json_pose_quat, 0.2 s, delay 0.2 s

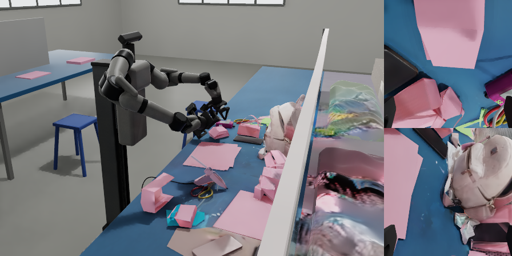R 435 -66 230, 27 89 -38, 67 11 74, 89. L 352 374 131, 16 23 -96, -76 65 3, 88. Camera 917 -1654 821, -32 88 -34, 94 34 0
{"right": {"position": [0.435, -0.066, 0.230], "rotation": [0.097, -0.379, -0.738, -0.549], "gripper": 0.089}, "left": {"position": [0.352, 0.374, 0.131], "rotation": [0.122, -0.412, 0.900, 0.074], "gripper": 0.088}}

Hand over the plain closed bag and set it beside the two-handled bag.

{"right": {"position": [0.436, -0.066, 0.230], "rotation": [0.097, -0.379, -0.738, -0.550], "gripper": 0.090}, "left": {"position": [0.352, 0.373, 0.133], "rotation": [0.120, -0.411, 0.901, 0.069], "gripper": 0.090}}
